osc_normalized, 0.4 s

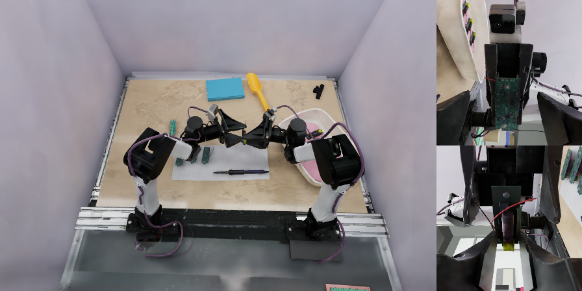R 303 -43 180, 16 99 0, -2 0 -100, 28. L 334 -27 174, 36 -93 -3, 5 -1 100, 85. Camera -163 24 977, 47 4 -88, 5 -100 -2

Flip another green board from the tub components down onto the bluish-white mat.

[0.000, 0.000, 0.000, 0.000, 0.000, 0.000, 0.76, 0.006, 0.000, -0.001, 0.000, 0.000, 0.000, -0.85]
